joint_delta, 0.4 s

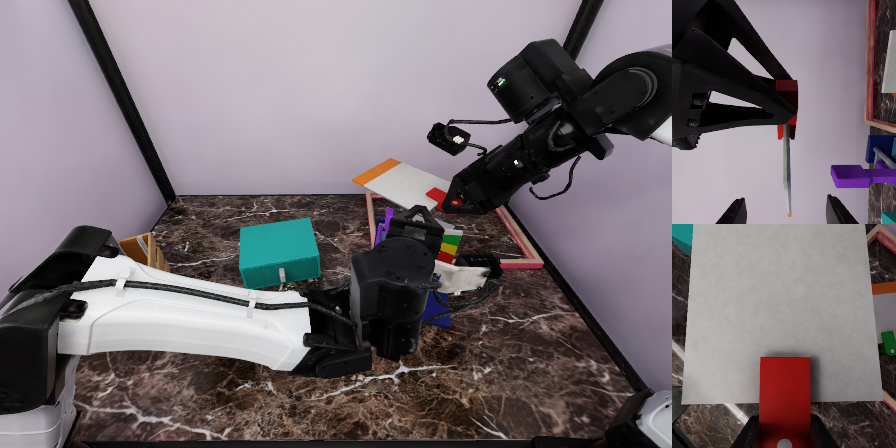R joints 38 86 98 -69 -4 -8, 292 -188 302, 40 37 -84, 68 -73 0, 28. L joints -80 120 90 34 -60 93, 244 -118 295, 94 -34 1, 1 -1 -100, 47. Camera -89 1 581, 76 1 -65, 0 -100 -1

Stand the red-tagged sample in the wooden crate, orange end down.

R500500500500500500472 L527529547479528497499
